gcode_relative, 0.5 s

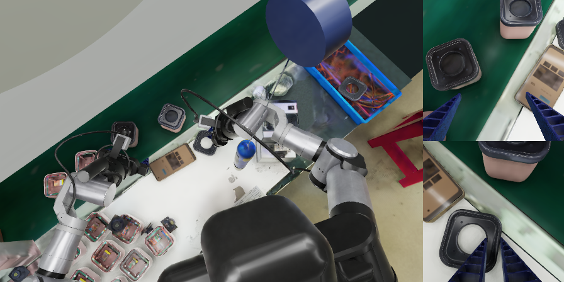R 456 -75 13, 25 48 -84, 88 -47 0, 22. L 451 208 82, 47 -37 -80, -64 -77 -2, 102. Camera 138 25 1112, 25 -9 -96, -33 -95 0

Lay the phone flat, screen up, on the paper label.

T1 G91 G1 X0.0 Y0.0 Z0.0 A0.0 B0.0 C0.0 S0.0
T2 G91 G1 X-43.4 Y-82.6 Z-5.1 A3.1 B4.3 C-29.4 S97.4
